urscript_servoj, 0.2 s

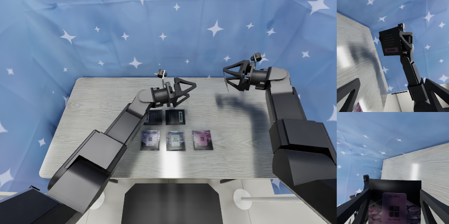R joints -27 16 -5 -56 -80 17 74, 653 -215 158, 43 85 -31, 13 -40 -91, 74. L joints 21 -5 -28 63 92 -22 -49, 569 -57 158, 25 -97 -3, -27 -10 96, 99. Torso joints 35. Base. Camera 217 23 610, 50 0 -87, 0 -100 0
servoj([-0.4742, 0.2719, -0.0833, -0.9692, -1.3876, 0.3012, 1.2935]) # right
rq_move(66) # right
servoj([0.3632, -0.0923, -0.4955, 1.1031, 1.6109, -0.3904, -0.8629]) # left
rq_move(2) # left
set_torso([0.035])
set_base([0.000, 0.000, 0.0000])

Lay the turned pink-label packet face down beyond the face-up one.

servoj([-0.4634, 0.2148, -0.1111, -0.9077, -1.5770, 0.4307, 1.3101]) # right
rq_move(81) # right
servoj([0.4210, -0.0122, -0.4861, 0.9199, 1.6552, -0.5243, -0.8821]) # left
rq_move(0) # left
set_base([0.000, 0.000, 0.0001])
